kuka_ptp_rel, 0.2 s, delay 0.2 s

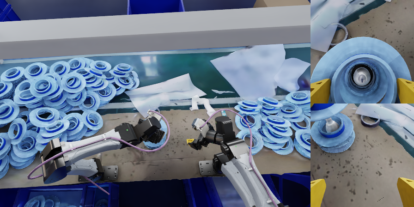R joints 13 27 21 -41 -32 -30, 156 -184 129, 44 65 -62, 82 -57 0, 89. L joints -66 79 55 -33 -17 -27, 182 14 152, 48 -36 -80, -57 -82 2, 78. Camera -117 0 956, 48 0 -88, -5 -100 -2

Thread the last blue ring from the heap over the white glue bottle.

R: GRIP(89.5)
L: PTP_REL {A1 0.06, A2 0.60, A3 -2.79, A4 3.30, A5 0.14, A6 0.06}
L: GRIP(66.9)
